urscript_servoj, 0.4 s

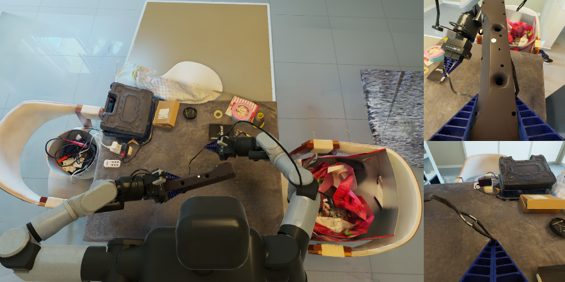R joints -65 -41 77 -52 13 -48 -22, 474 0 143, 14 93 -34, 99 -14 1, 3. L joints -2 94 -13 -137 -48 -28 -25, 266 97 289, 18 -85 -48, -97 -23 3, 52. Camera 37 -23 1312, 37 0 -93, -1 -100 0
servoj([-1.1279, -0.7161, 1.3465, -0.9144, 0.2221, -0.8461, -0.3862]) # right
rq_move(248) # right
servoj([-0.0282, 1.6407, -0.2322, -2.3923, -0.8340, -0.4922, -0.4291]) # left
rq_move(127) # left

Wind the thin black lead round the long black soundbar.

servoj([-1.1771, -0.7430, 1.3571, -0.9094, 0.2254, -0.8516, -0.3395]) # right
rq_move(255) # right
servoj([0.0387, 1.6118, -0.2451, -2.3963, -0.8641, -0.5021, -0.3505]) # left
rq_move(228) # left
